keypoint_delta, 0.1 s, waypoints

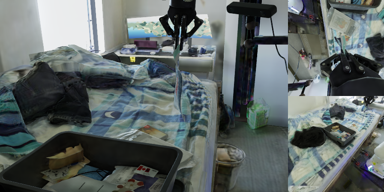R 107 163 839, -3 100 4, -93 -4 36, 9. Camera 521, 0 36 93, 100 0 0

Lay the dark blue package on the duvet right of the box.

R533519534481501502497500496
